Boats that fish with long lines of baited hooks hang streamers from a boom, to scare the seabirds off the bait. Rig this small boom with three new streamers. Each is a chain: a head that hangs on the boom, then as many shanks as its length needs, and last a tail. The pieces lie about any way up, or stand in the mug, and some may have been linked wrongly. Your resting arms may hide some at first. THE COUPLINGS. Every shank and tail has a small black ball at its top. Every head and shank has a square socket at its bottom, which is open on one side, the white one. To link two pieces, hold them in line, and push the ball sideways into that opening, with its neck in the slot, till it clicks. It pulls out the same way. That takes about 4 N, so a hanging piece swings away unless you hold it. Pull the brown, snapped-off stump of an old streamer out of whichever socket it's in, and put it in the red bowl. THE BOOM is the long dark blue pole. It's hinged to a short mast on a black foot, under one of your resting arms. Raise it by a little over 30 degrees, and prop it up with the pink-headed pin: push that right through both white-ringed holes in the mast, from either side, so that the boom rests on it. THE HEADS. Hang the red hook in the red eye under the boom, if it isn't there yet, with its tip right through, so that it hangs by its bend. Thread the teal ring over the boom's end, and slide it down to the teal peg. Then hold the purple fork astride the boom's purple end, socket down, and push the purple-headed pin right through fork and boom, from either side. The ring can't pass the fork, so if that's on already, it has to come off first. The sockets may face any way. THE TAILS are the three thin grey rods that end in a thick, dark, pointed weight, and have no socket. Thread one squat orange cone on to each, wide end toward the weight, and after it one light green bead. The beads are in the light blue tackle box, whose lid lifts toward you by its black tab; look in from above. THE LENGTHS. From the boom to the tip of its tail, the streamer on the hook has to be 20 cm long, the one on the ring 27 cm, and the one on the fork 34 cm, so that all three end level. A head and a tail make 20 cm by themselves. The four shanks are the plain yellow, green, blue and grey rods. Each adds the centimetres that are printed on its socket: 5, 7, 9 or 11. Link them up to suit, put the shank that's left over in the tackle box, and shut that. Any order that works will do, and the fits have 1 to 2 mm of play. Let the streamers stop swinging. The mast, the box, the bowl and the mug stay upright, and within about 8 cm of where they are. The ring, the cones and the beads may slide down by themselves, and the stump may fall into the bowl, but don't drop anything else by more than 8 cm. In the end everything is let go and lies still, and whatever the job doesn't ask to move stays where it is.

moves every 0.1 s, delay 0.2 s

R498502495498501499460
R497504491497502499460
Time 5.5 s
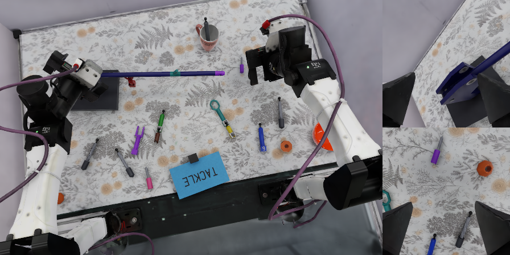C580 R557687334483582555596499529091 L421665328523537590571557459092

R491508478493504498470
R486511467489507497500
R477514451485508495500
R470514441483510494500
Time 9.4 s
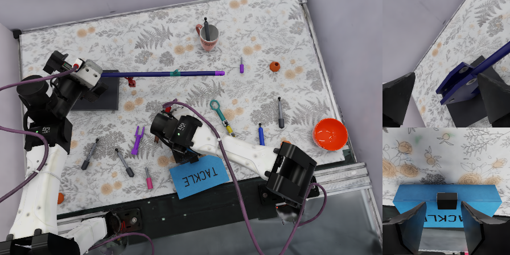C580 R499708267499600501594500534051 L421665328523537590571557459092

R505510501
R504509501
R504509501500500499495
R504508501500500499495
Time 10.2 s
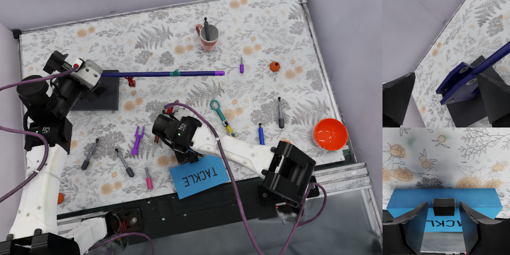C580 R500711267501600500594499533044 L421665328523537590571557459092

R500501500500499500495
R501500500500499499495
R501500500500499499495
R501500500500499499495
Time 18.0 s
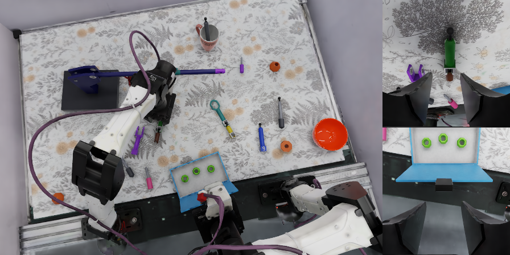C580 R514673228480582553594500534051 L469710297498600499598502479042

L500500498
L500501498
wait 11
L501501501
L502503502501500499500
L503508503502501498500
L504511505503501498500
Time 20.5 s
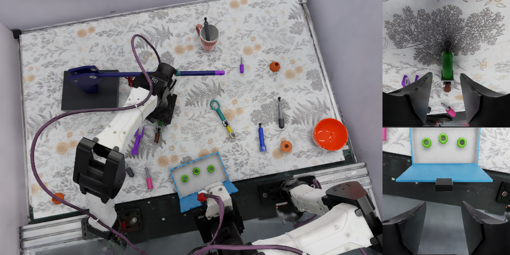C580 R514673228480582553594500534051 L469716297499600498598501480042

L500508498
L500506498
L500506498
L499506498
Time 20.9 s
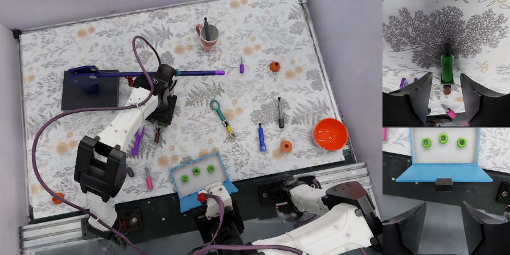C580 R514673228480582553594500534051 L469717297499600498598500480042

L499505498
L500503499
L500502499
L499501498
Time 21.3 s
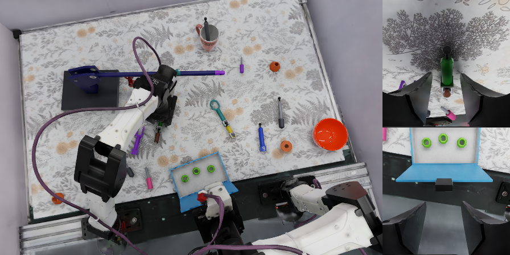C580 R514673228480582553594500534051 L470719297500600499598500480042

L498500497
L499500497
L499500497
L499500497
L498500497
L499500497
L499500497
L499500497
L498500497
L498500498
L498500497
L498500496
L498500496499501501460
L498500496499501501460
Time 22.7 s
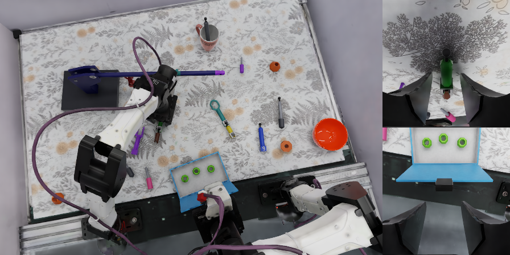C580 R514673228480582553594501534051 L470719297500600499598500480042

L498500496499500501473
L497500496499500501487
L497500496499500501487
L498500497499500501487
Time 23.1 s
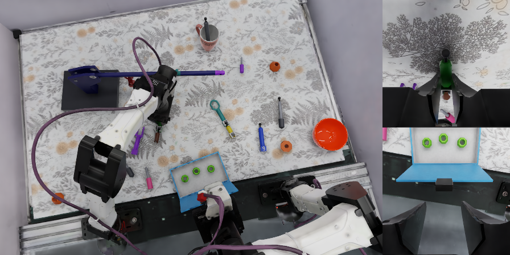C580 R514673228480582553594501534051 L470719297500600500598500480014

L498500497
hold
hold
hold
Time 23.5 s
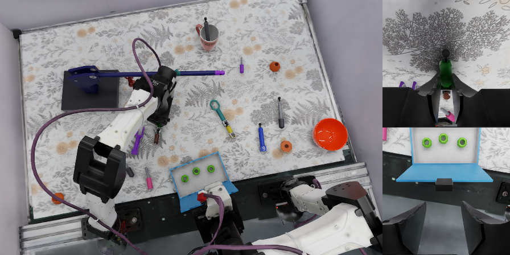C580 R514673228480582553594501534051 L470719296500600499598500480014

R500501500 L499497498
L500495496499500500490
L500492494
L502489494501499499490
R500500501 L504487492504499498490
L507485489506498497490
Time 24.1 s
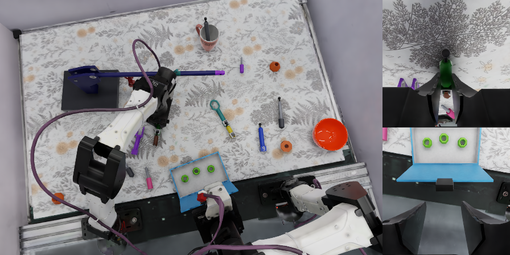C580 R514673228480582553594501534051 L468719293498600495598501480014

L509481483506498497490
L510478482507497497490
R495497504502497502485 L511475485509498496490
R490494508504494505485 L510474487509498496490
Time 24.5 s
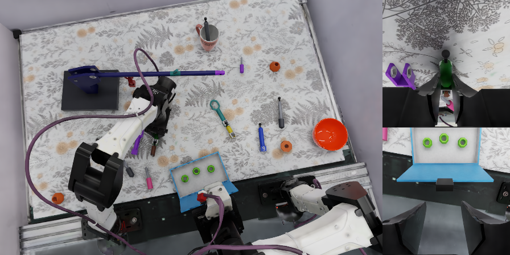C580 R514673228480582553594501534051 L467718282496599490598502479015

R477489515508487511489 L509476494510498495490
R468483522513482517500 L509478500510498495490
R461476530517476523500 L511477510514499494490
R457469535520473527500 L514474518518500492490
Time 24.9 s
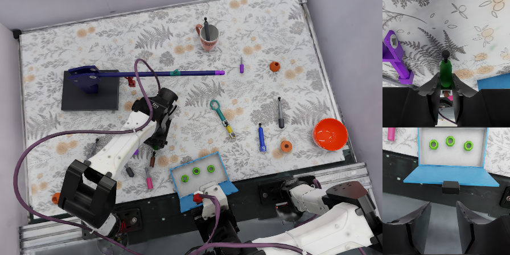C580 R509672229471580553591505542037 L467713274496600491597502478015

R458467538520472529500 L519464529529502487490
R459466538521473531500 L523456539539504483490
R463468535521473531500 L527442546550506478490
R464468531521472532500 L530431551557508476490
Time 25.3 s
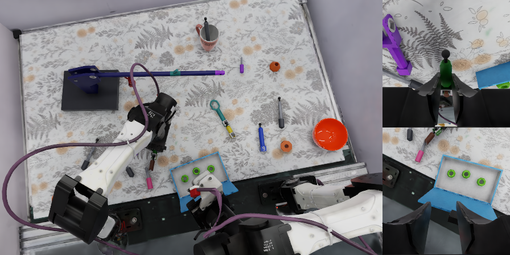C580 R502668241443563552576516563037 L468708272501600502597499476015

R464468526521470533500 L530420552562509474490
R465467523521469534500 L530412552564510473490
R467465521523468536500 L528405548566510472490
R470462519524467537500 L528397545567510471490
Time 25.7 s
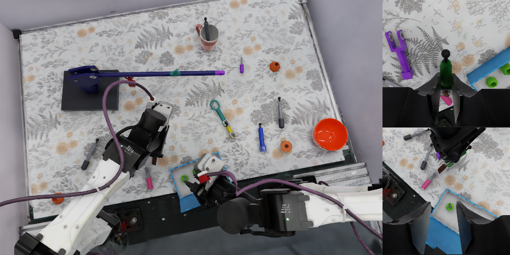C580 R496667255421539547557520580037 L472694276523587543594492466015

R475461518526469537500 L525391539568509470490
R479459516527470537500 L523384535568509469490
R483464514528471535500 L519389527564509471490
R488470514528473532500 L516393519559508473490
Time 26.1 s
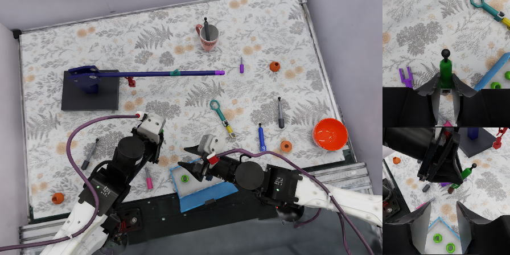C580 R490665268406511534535517592037 L475680281544551574588493453015

R492478513525476527500 L512410513548507478490
R495484512523479524500 L506424510539504482490
R497493511518484517500 L502438509530502486490
R499503511513488512500 L500450508523501489490
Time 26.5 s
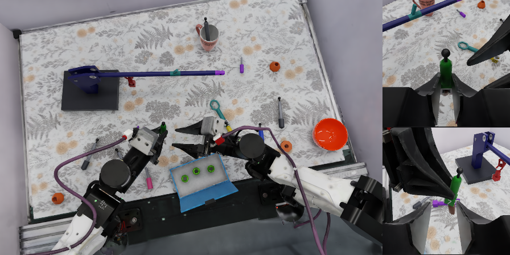C580 R486668280402491518517508598037 L479671284555518581583496445015

R500503509508492508500 L499452507520500491490
R499502510505495506500 L499453507518500492490
R498493504505497506500 L500452507517500492490
R498484500505497506500 L500452507517500492490
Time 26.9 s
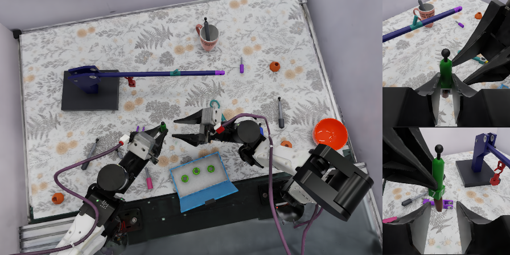C580 R485677286401489511511505599037 L479671284556513582583498444015

R498480496505497506500 L500453507516499492490
R499480496505497506500 L500453507516499492490
R499481497505498506500 L500453507516499492490
R499482497505498506500 L500455506515499492490
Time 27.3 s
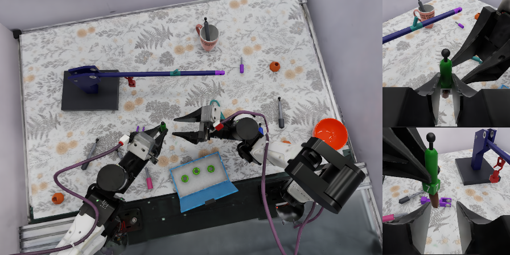C580 R485678286401488511510504599037 L479670284556512582582498444015

R499483497504498505500 L501458505514500492490
R500487498503499504500 L502463504512500493490
R500492498502499503500 L502470503510500495490
R501495499 L502479502507500496490
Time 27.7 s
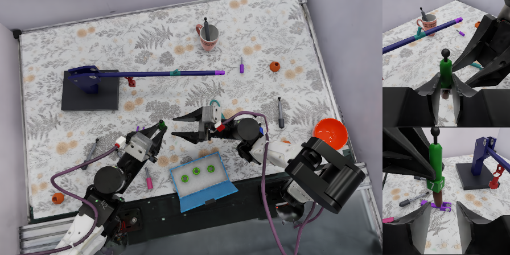C580 R485675286402484509509502600037 L478664286556504583583499444015

R501497499 L501489501504500498490
L501497500
hold
L500503500
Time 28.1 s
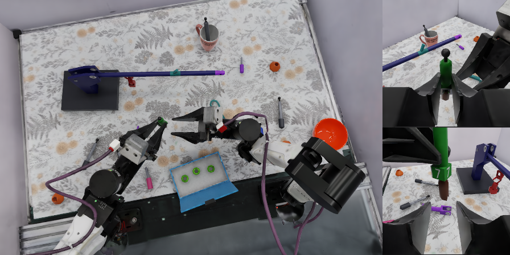C580 R485673286402482508508500600037 L479658286556496583583500444015

L500504500
L500504500
L500504500
L500504500
R500502500 L500503500
R500502500 L500503500
R500502501 L500504500
R500502501 L500503500
R500502500 L500503500
R500502500 L500503500
R500502500 L500503500
R500502500 L500502500
hold
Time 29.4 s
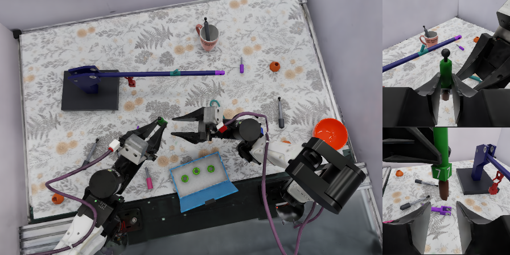C580 R485673286402482508508500600037 L479659286556496583583500444015

R500502500
hold
hold
hold
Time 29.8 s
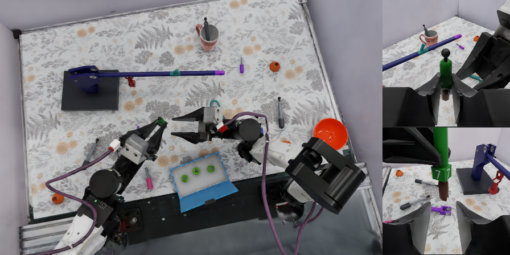C580 R485673286402482508508500600037 L479659286556497583583500444014

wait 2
R498499500501501500500
R496498500503501501500
R491499501503501501500
R487500502503501500500
R483500502
